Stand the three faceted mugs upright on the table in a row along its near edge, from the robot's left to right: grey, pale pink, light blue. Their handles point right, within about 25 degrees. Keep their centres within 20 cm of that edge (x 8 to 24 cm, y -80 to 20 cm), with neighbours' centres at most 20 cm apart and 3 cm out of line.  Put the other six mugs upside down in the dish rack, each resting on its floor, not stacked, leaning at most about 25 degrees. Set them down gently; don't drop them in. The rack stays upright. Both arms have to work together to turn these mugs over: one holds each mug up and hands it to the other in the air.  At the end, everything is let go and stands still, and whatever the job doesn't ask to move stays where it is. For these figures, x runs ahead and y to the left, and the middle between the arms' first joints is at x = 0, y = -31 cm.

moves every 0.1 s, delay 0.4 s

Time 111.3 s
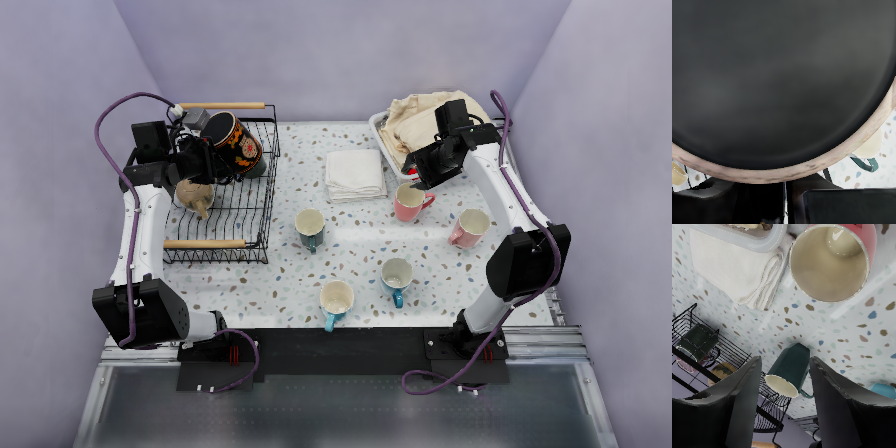C561 R545693389487591539541540418042 L430679392539561569592477468013

R519528485482505482500 L491531490489508513490
R517525485484504484500 L497530488489507509490
R515523485485503485500 L502528486489507507490
R513520485487502486500 L505526485489506505490
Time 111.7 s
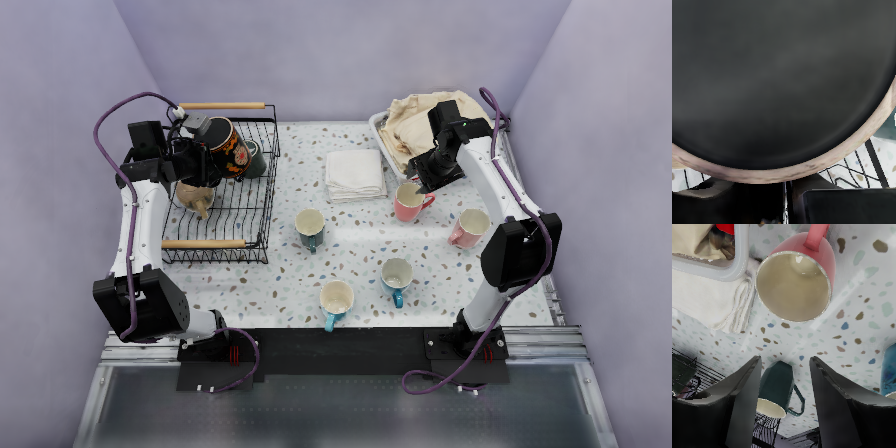C561 R549699387500596529541526413042 L423685394531567568593493465013

R512518487488502487500 L506525484489506504490
R512516487489502489500 L509526484488505502490
R511515488489501489500 L511527483487505501490
R510516489489501490500 L512528482487505500490
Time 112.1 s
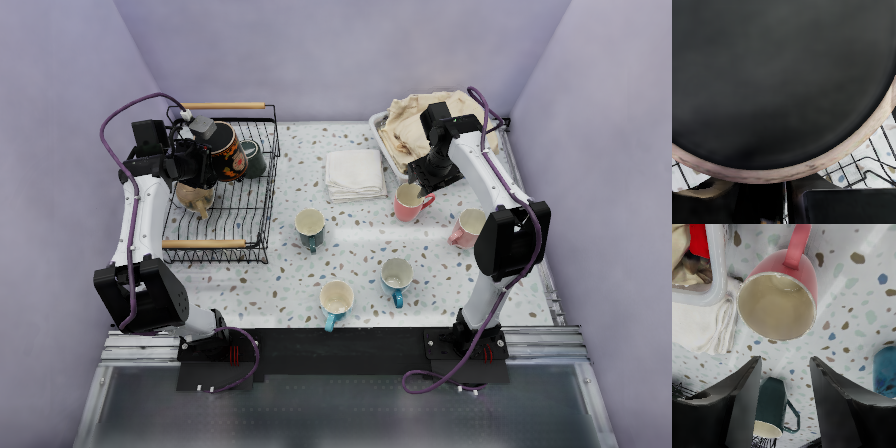C561 R551703387508597522540517410042 L419689395526571566592502461013

R509515489490501490500 L511526481487504499490
R509513487490500491500 L510523481488503498490
R509511486491500491500 L509522480488503498490
R509510486491500492500 L508522480488502498490
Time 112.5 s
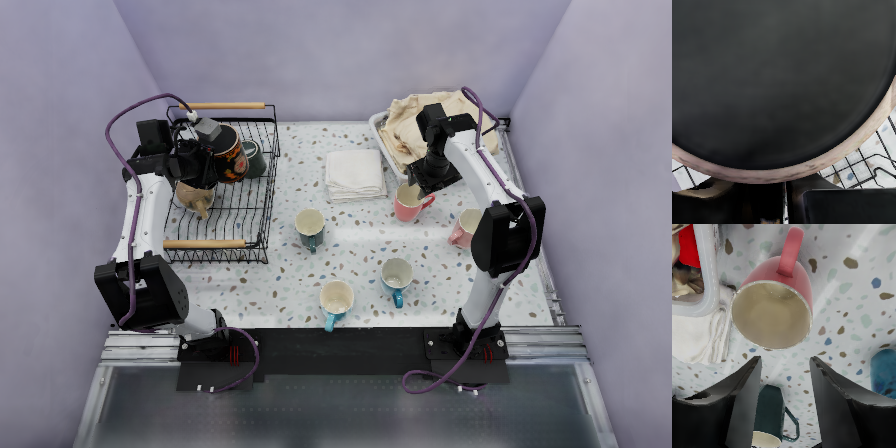C561 R551705387511598519540513409042 L420691396525572564591506458013

R509510486491500492500 L509522480488502498490
R509509487491500492500 L509522480488502498490
R508509487492500493500 L508521480488502498490
R507506489494500495500 L506519482489502498490
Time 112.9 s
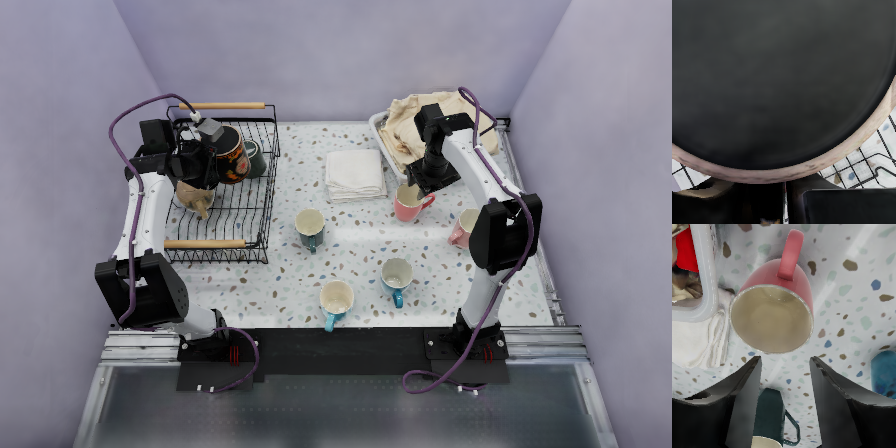C561 R551706387512598518540512409042 L420691396525573564590506457013

R505502492496500497500 L503514486492501498490
R503501495 L502507491495500498490
R502500497 L502502495
L501498498
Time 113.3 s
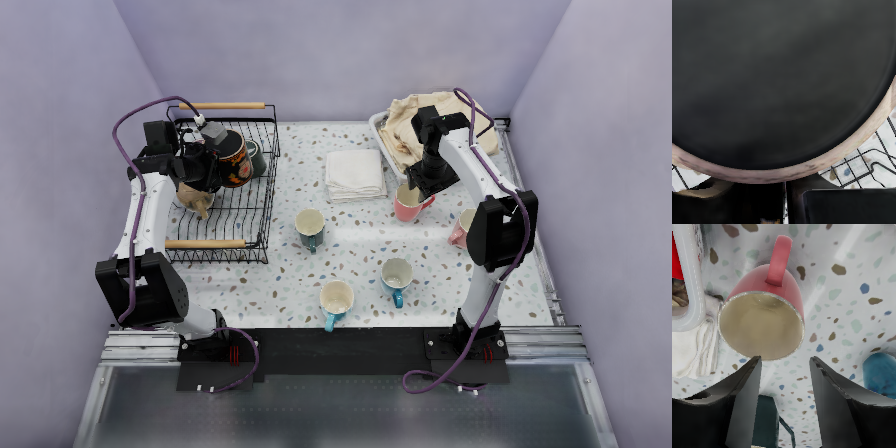C561 R553708385517598512540504409042 L422695393527576559590503456013

L501497500
L501497501
L501497501
L501497501
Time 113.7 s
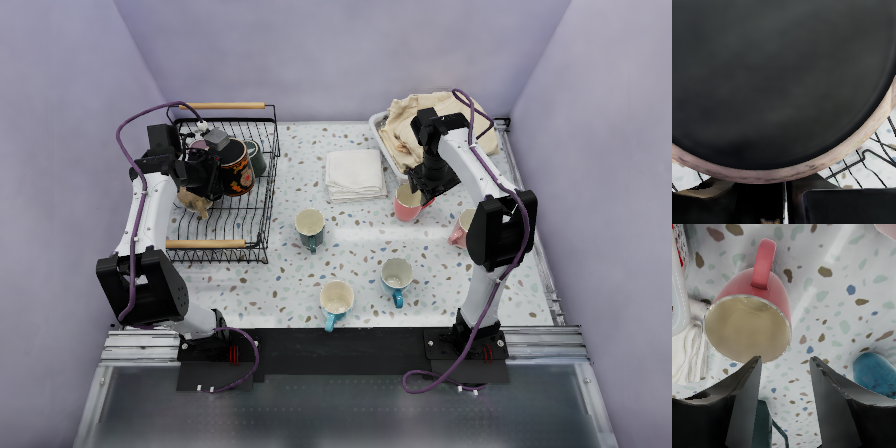C561 R554708383519598510540501408042 L422698390527579555589500455013

L501497501
L502497501
L502497501
L501497501
L501497501
L501497501
L501498501
L500498501
L500498501
R498504504502500501500 L499500504503500501490
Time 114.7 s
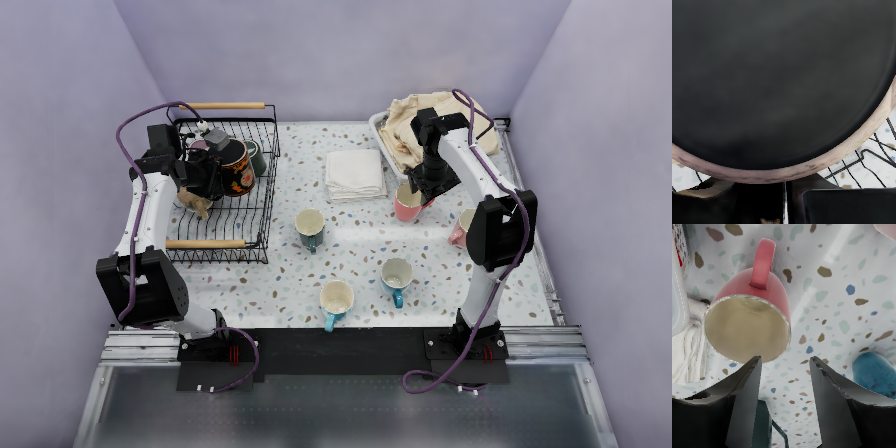C561 R554708383519598510540501408042 L423698390528579555589499455013

R497507506503500501500 L499502507504500501490
R496516505503500501500 L499512509505500501490
R497525502 L499521509505500501490
R497531498 L500530508504500501490
R497531497 L501533507504500501490
R497528497501500501500 L501533509504500501490
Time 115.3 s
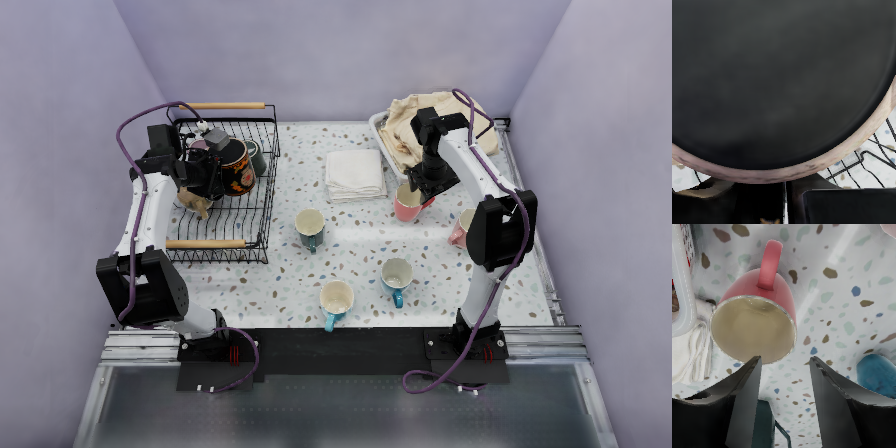C561 R553709385519597512540504409042 L423698391528578556589500455013

R497524497 L502535509504500501490
R497515498502500501500 L501533508504500501490
R497511497501500500500 L501534507502500501490
R497504498501500500460 L500530507
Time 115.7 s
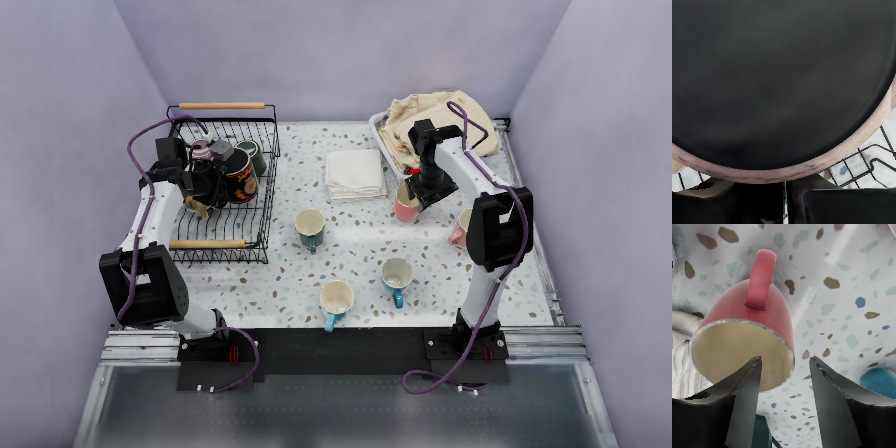C561 R554718383519598510540501408042 L423708390529578555589499455013

R497502498500500500460 L500527507
R498502496500500500472 L499523506
R498502496500500500494 L499522504
R497502496500500500494 L499519503500500501490
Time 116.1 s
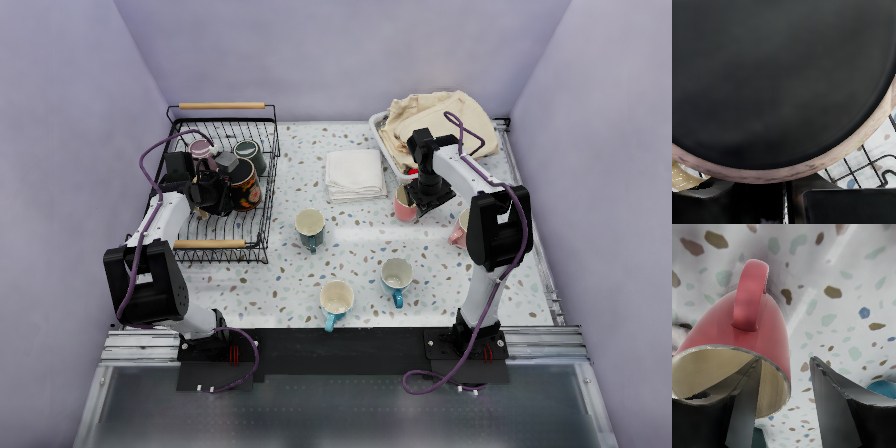C561 R554723383519598511540502408028 L424718390529578556589499455013

R497502496500500500494 L499517502
R497496494 L500513502
R496490491 L500510502
R496477486498500500494 L500509501499500501527
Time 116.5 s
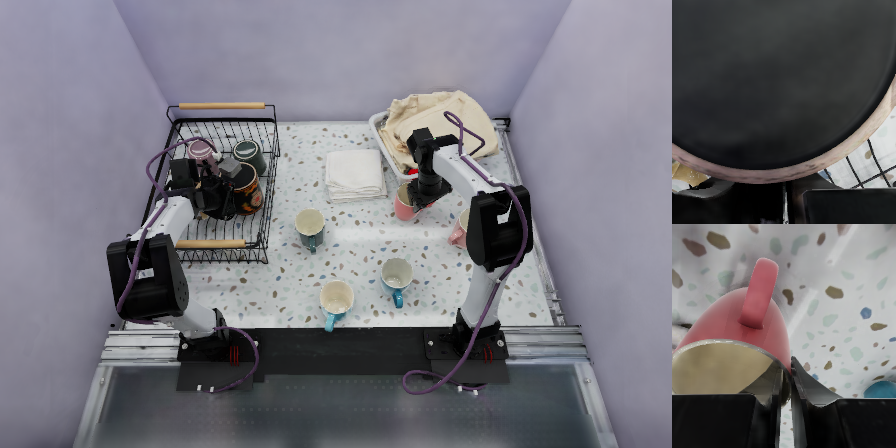C561 R554723383519598510540502408007 L424723390529577556589499455013

R496463481 L500509501499500501527
R496449484 L500509501498500501524
R494436492502500503494 L498513494495499502500
R494435500505500505494 L498516491493499502500
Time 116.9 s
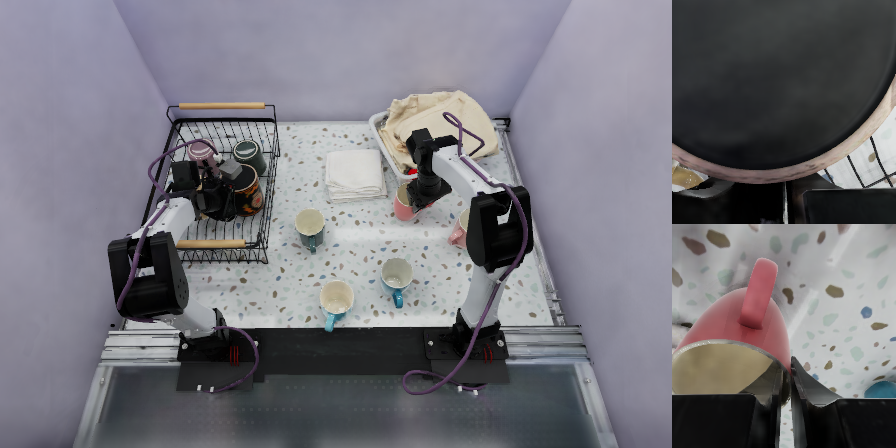C561 R553723382520597510540502408007 L424724391529577557589499455015

R492437500508498508494 L497514486492499501500
R490440497509496511494 L496511482490499501500
R491449496509496511494 L496508481491499501500
R489450493512493514494 L496494477491498498540
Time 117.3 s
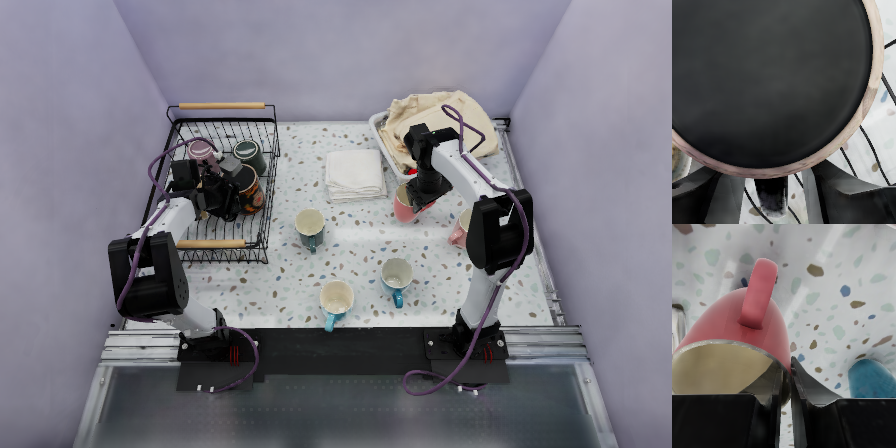C561 R552714379520598508541499409007 L425722393530574560589501454039

R489452490515490517494 L496480475492496496540
R488457487516488519494 L500464477494494492534
R487465485516487519494 L502451480496492488509
R487474492514488517494 L504456483497493487505
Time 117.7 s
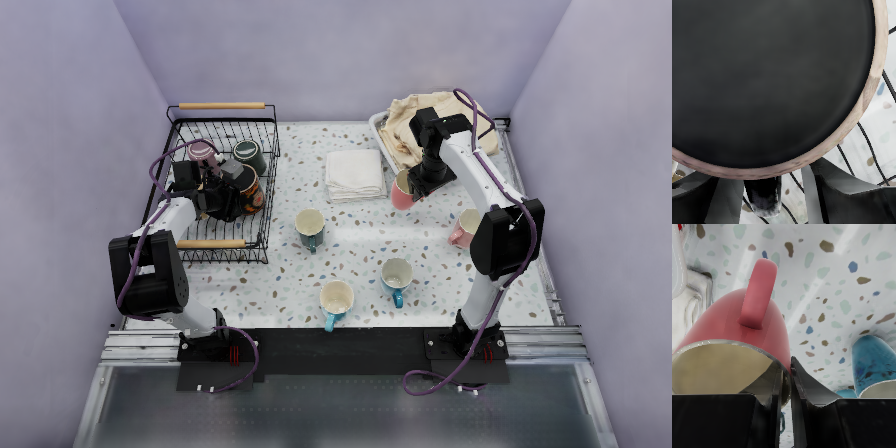C561 R548701379511598515542509410007 L425725390531577555589498454051

R484480497515488516494 L509460481495493484500
R481482500516487518494 L514463479494493482500
R482482502515489516494 L514469481493494484500
R479478502518488518494 L518465482495494482500
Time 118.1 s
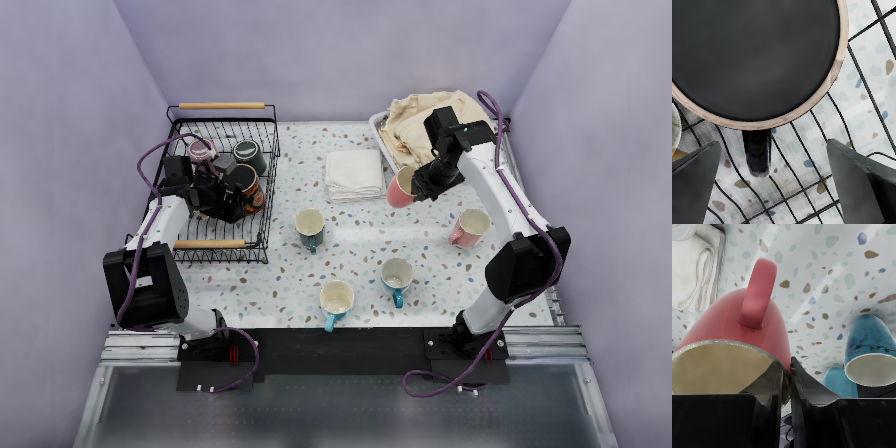C561 R546693373497597524548523415007 L425715388533576556590492458085

R475476503521487519494 L522462483495494480500
R479479505518489517494 L517472484495495484500
R476477505519489518494 L521471486495495482500
R473476508522488519494 L524471487494496481500
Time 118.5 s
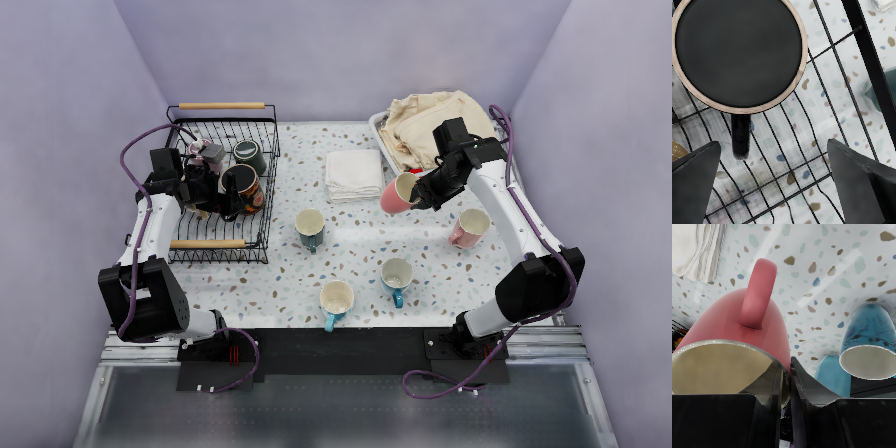C561 R542693369482594530552535422007 L429703385540571557591478464085

R469478506524487522494 L530470487493497477500
R466475505525486523494 L533467489494497476500
R463469508527485525494 L537468491494499475500
R460466510528484525494 L537470494494499475500
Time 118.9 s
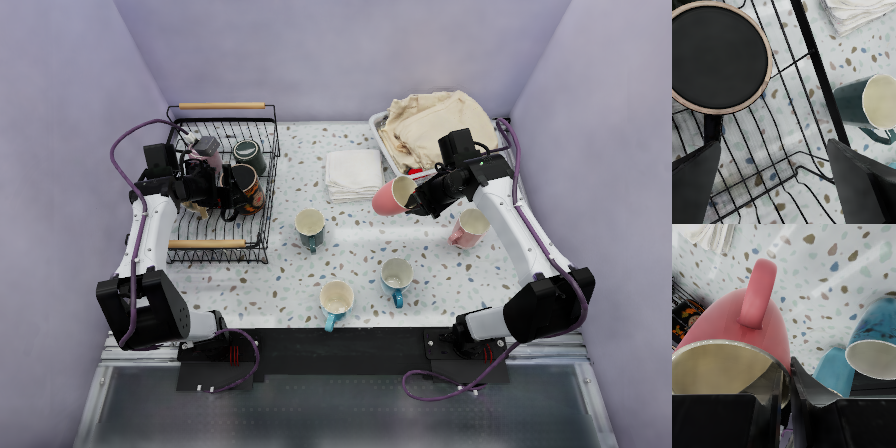C561 R538693366469587537552548430007 L434695383548566558588463470085

R457464509528483526494 L536472498494500475500
R456461507527483526494 L536474500494500476500
R457458507527483527494 L536479501494502476500
R458454507527483528494 L536484501492502476500
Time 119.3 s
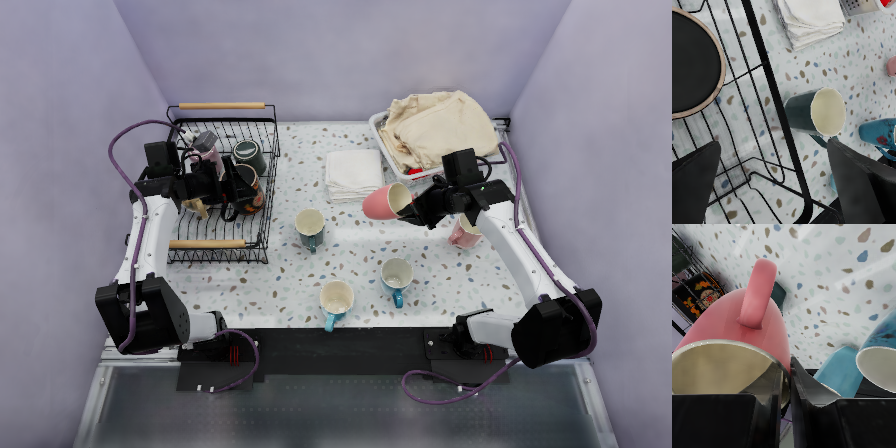C561 R533695364455578544549562439007 L442688382558559556580445475085

R460452507527483528494 L534489501490503476500
R461449506526482527494 L533491501489503477500
R463447505526481526494 L532493501488504477500
R465448504526480526494 L531493499488504478500
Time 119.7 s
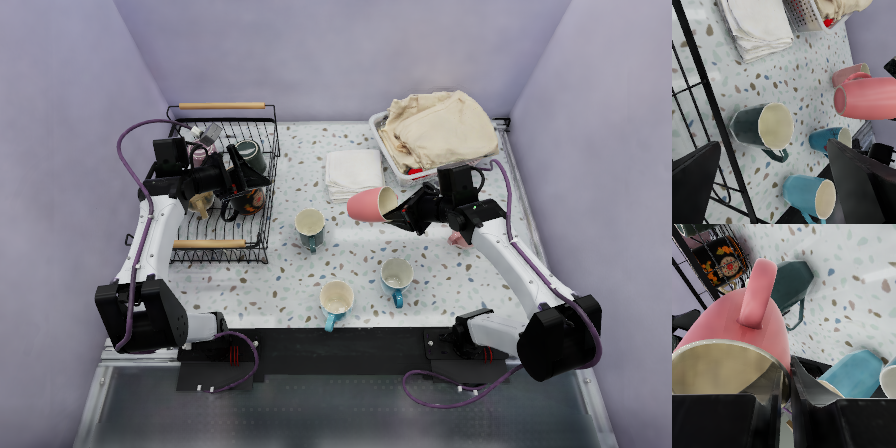C561 R523695364439563547544577454007 L453681383570548553566428477085

R468452505525479524494 L529492497487505478500
R471455504524478523494 L526491495487505479500
R475456505523478522494 L523490493486506480500
R478458505523479521494 L521489491485506480500
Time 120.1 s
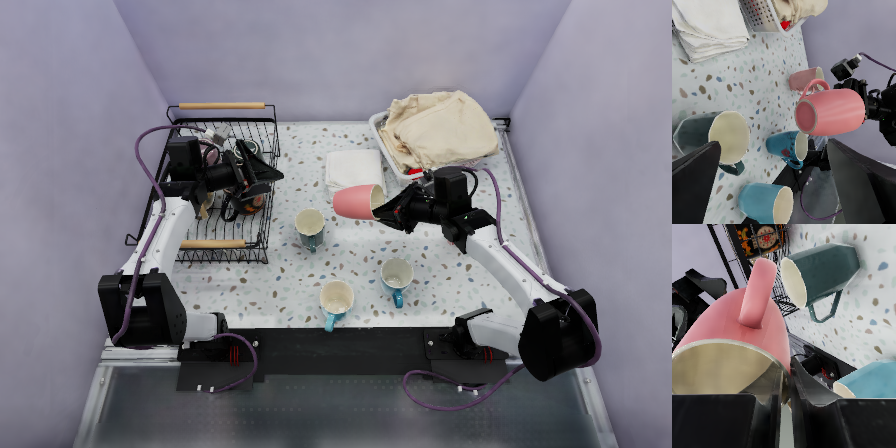C561 R514691365424544547533589470007 L463678383581536546548414484085

R481461506522479519494 L517487488484507481500
R484463508522479518494 L515485486484508482500
R487461511522480518494 L511483486484509483500
R490456514522481518494 L508483486485509485500
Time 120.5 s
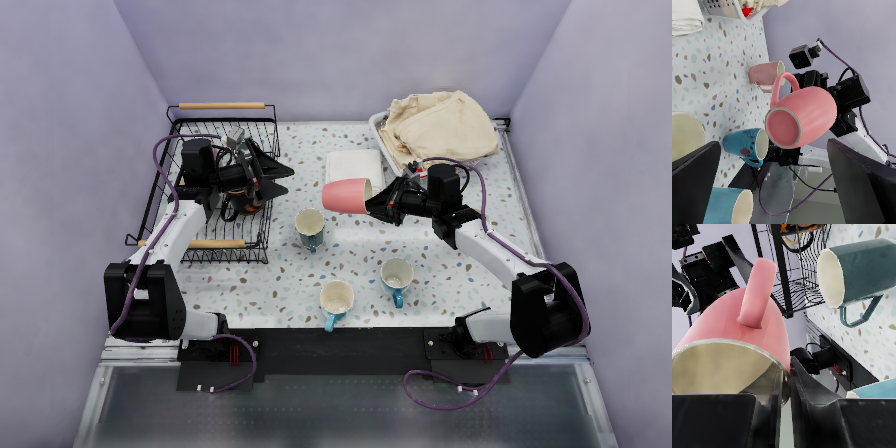C561 R507688368412527539522596483007 L472676381589525538529405493085

R494452512522485516494 L504489489487507489500
R497454510521487514494 L502493491489506492500
R499459508519489511494 L501496494491505494500
R499465509517490510494 L500500495491504495500
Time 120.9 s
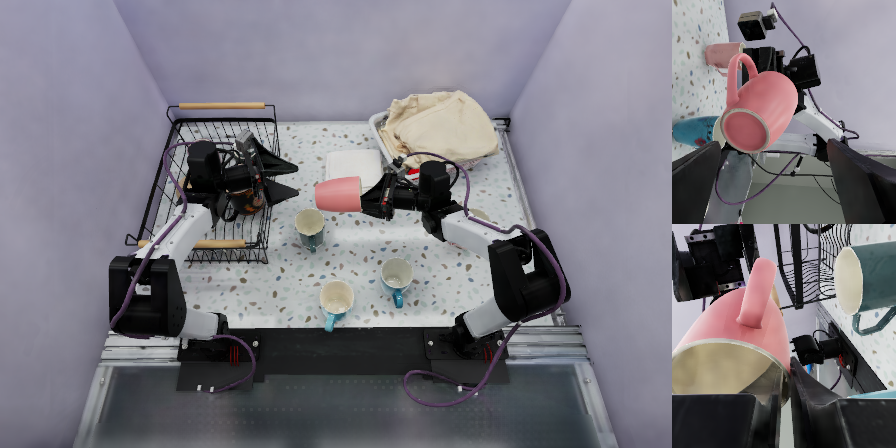C561 R501689371405515526513599489007 L476671378595513528512401506085

R500470510515492508494 L500502496492503496500
R501474510512494507494 L500504497493502497500
R502476511511496506494 L499505499494502498500
R502477511511497505494 L499507501495501499500
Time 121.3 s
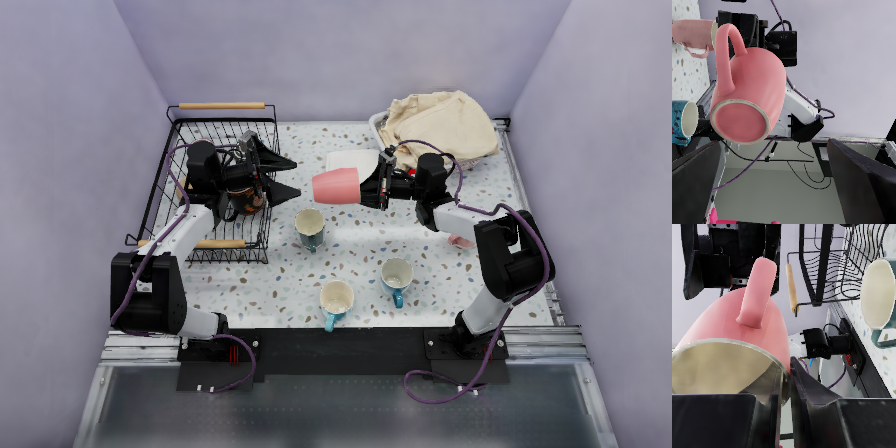C561 R499684374402504517504600498007 L477666375597507521504401514085

R502478509511498504494 L499508501496500499500
R502478507511498504494 L499507502497499500500
R502477506511499504494 L499507502497499500500
R502477506511499504494 L499506502
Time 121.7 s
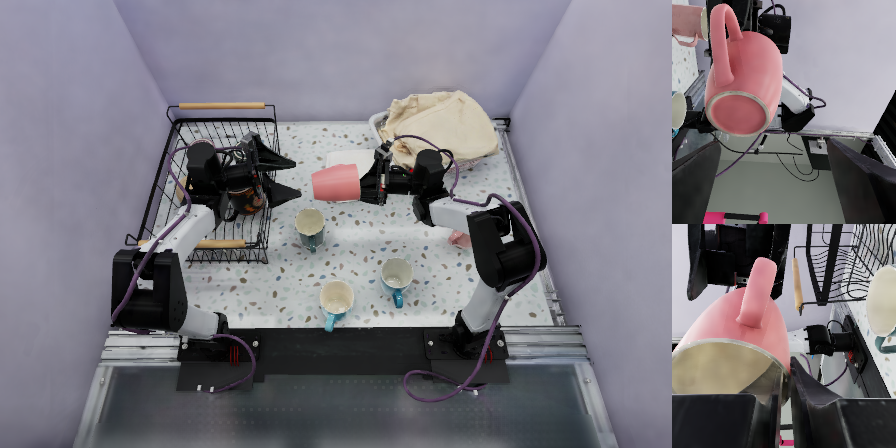C561 R498684376401501513500600499007 L478665374598504517501402519085

R502477507511499504494 L499506502
R502478507511499504494 L499504501
R502480506510499504494 L500502501
R502487503507499502494
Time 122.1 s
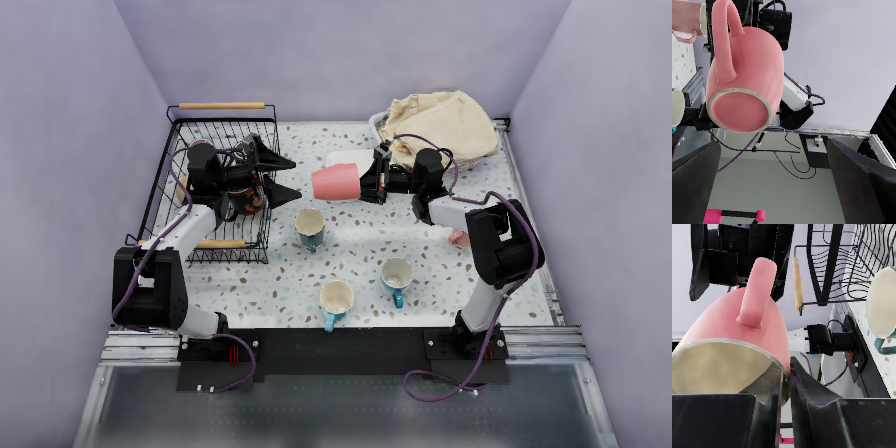C561 R498684376401500512500600499007 L478666374598504517500402520085

R501495500
hold
hold
R500502501
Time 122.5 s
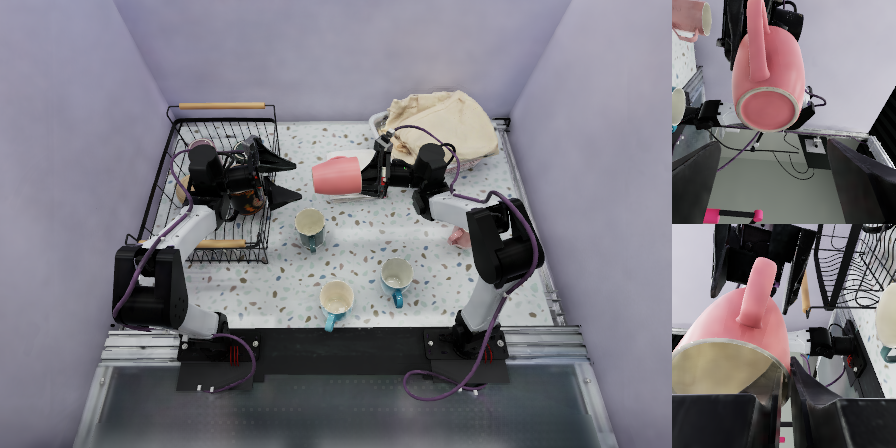C561 R498679378401496511497600507007 L478667374598504517501402521085

R500502501
R500502501
R500502501
R500502501
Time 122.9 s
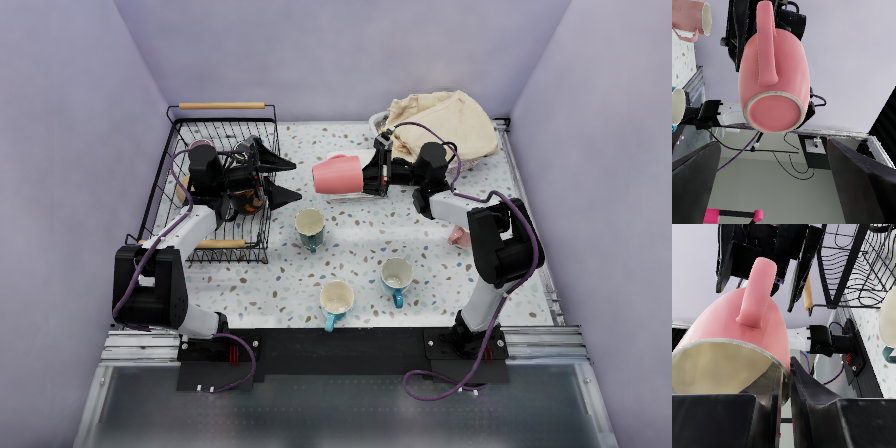C561 R499678377401496509497600509007 L478667374598504517501402522085

R500502501
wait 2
L503502503497497501500
L506504505494495502500
L513502505492493503500
L520499502493493503500
L525493500497495502500
L525486499501496502500
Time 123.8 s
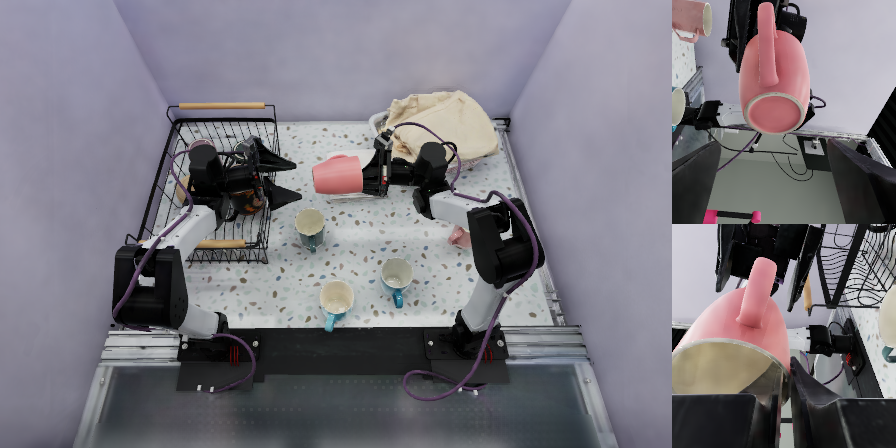C561 R499678377401496509497600509007 L478668375598506519501403525085

L517484500503497501500
L515483502504497500500
L515485501504499499500
R498499499 L516486501505500499500
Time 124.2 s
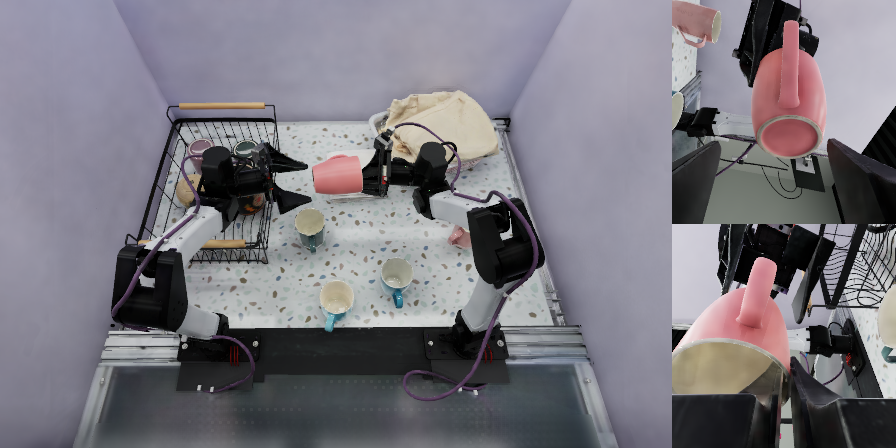C561 R499678378401496510497600509007 L485672375597511522503406534085

R498499498 L516487500505501499500
R498499498 L514488501504501499500
R498499498 L513490502504501499500
R498499498 L513491502504501499500
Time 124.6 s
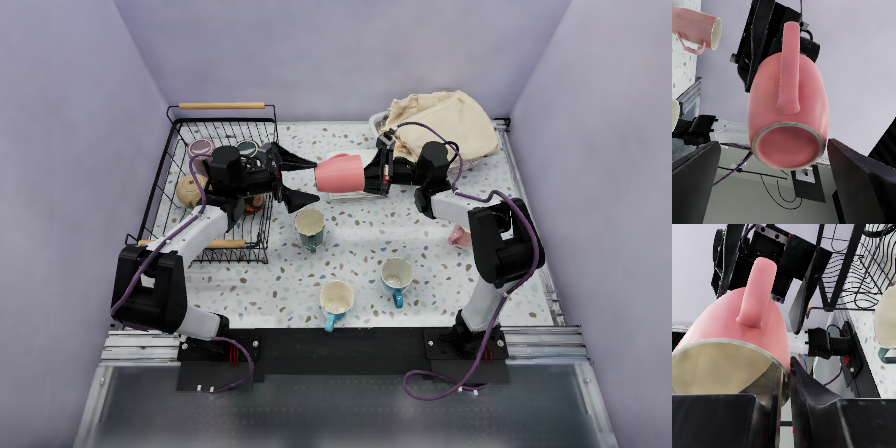C561 R500678379401496511497600509007 L489671376596512524503406535085

R498499498 L510492501504501499500
R499499498 L510492500504501499500
R499499498 L510493500503502499500
R499499499 L509493499503502499500
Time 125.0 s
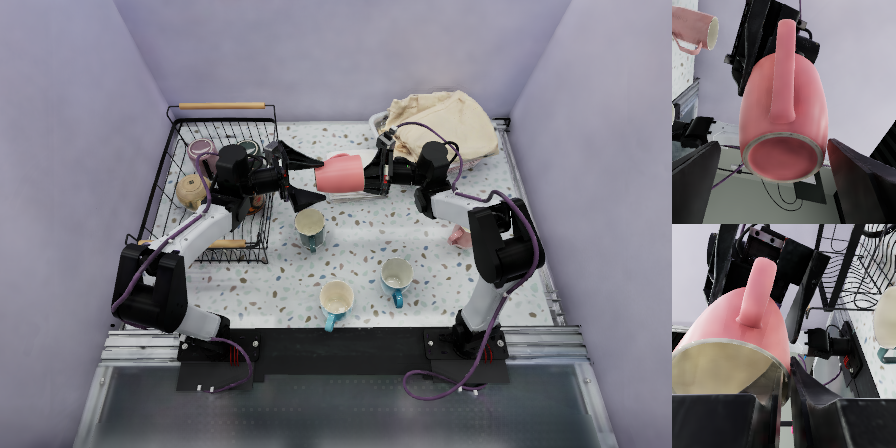C561 R500678379401497511498600509007 L492670376596512524503406534086

L507493499503502499500
L505494499503502499500
L505494499503502499500
L505494499503502499500
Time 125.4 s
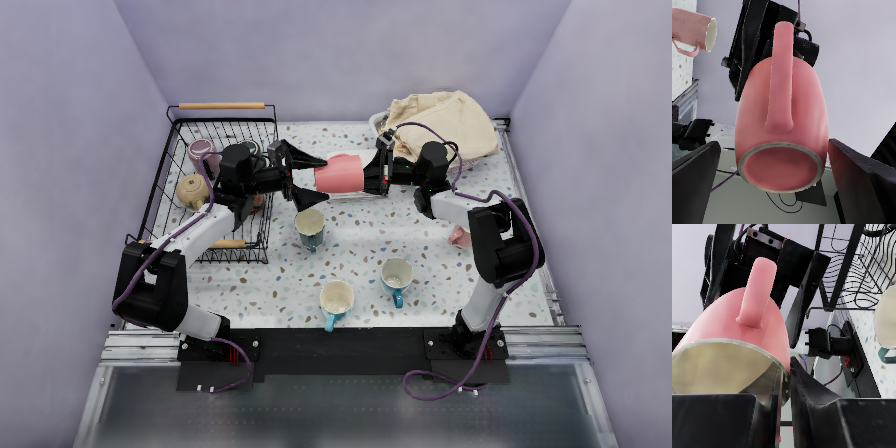C561 R499678379401497511497600508007 L494670376596512524503406534086

L504494499503502499500
L502495499503501499460
L500496500503501499460
L500500498501501500460
L500501498501501500460
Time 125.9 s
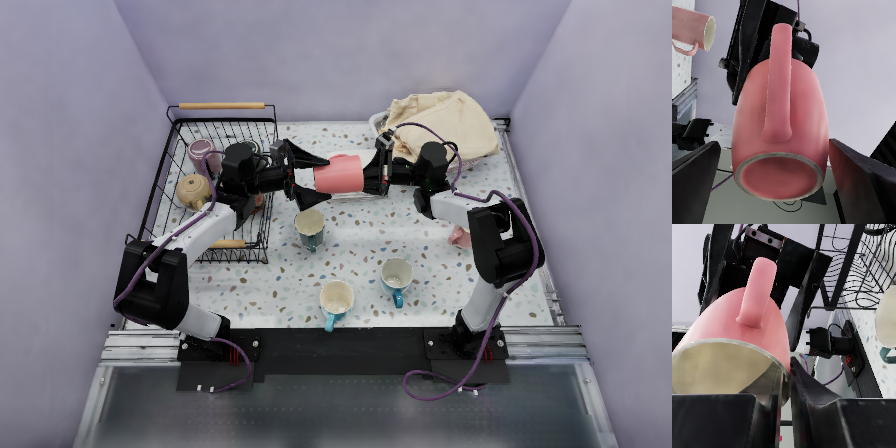C561 R499678378401496511497600508007 L495669376597512523503406534086

L500501498501501500460
L500501498501501500460
hold
hold
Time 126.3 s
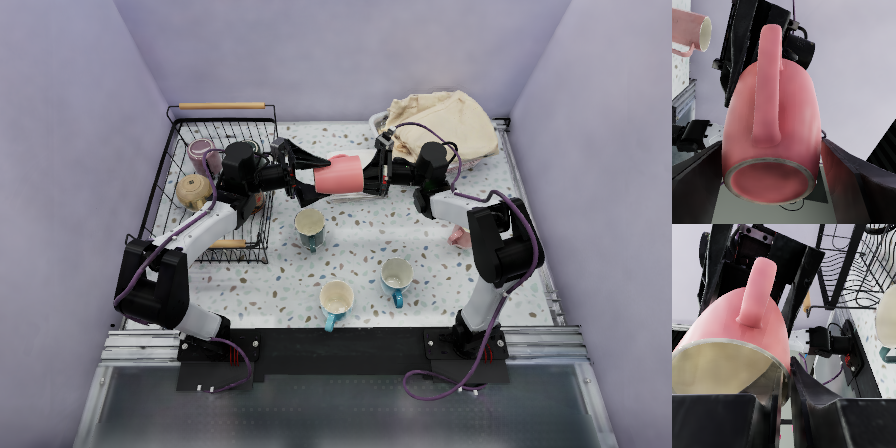C561 R499678378401496510497600509007 L495668377597510523503405532074

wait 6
R500500501499501500540
R500499500499501500540
R500500500499501500540
R501502498499499500519 L499492502
R501502497499498500514 L498487503
R501502496499498499507 L498487503
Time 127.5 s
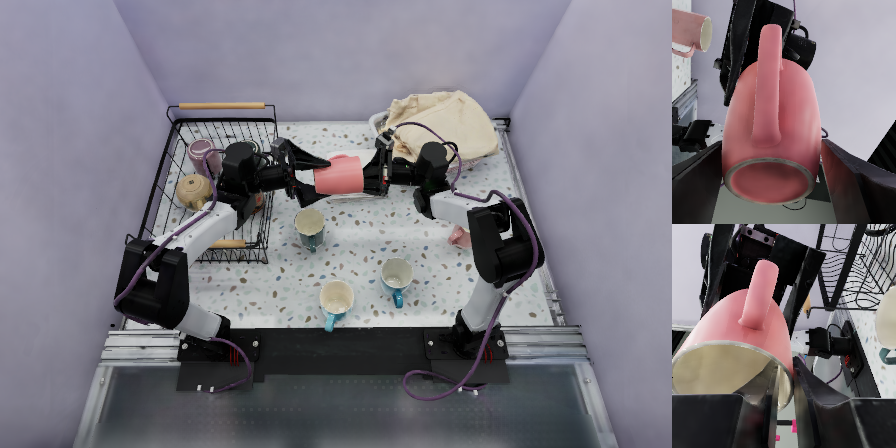C561 R499678379401496512497600509044 L496670376597511522504405531074

R501503497 L498488502
R501503497 L498488502
R501503497 L499488502
R501503498 L499489501
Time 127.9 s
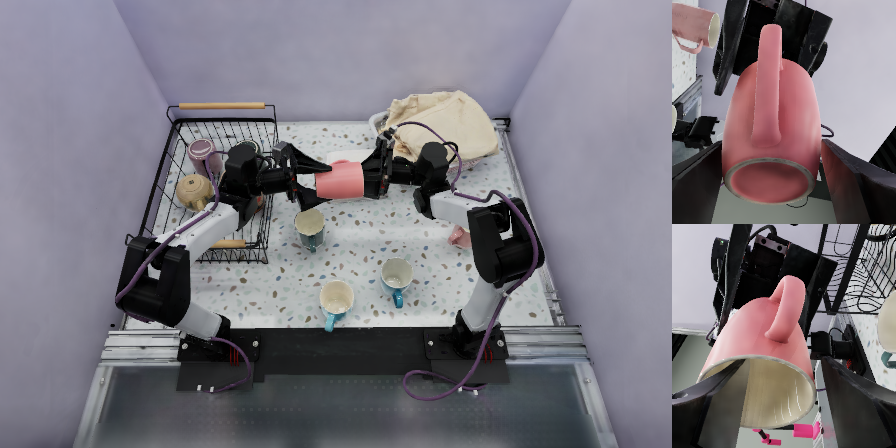C561 R499677379401495513496600509061 L496671375597512521505405532074

R500502498 L500491500
R505503498500499500500 L496496500500499501490
R509503498502498500500 L492502501498498503490
R516508500504499498480 L483505510499495508490
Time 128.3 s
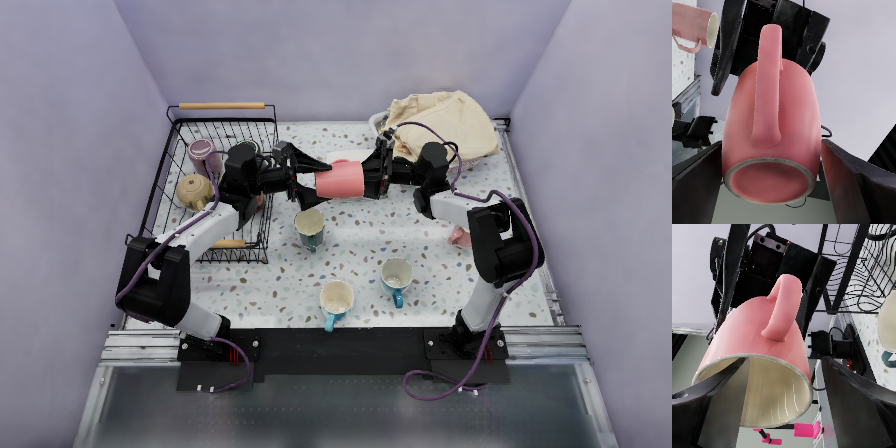C561 R499678379401496512497600508061 L496670376597511521504405532074

R521514502506499496480 L474507518500491512490
R519517503510501494486 L467506527503488516490
R513520500512501491500 L464506530504486519490
R506517498510500492500 L472510523503489517490
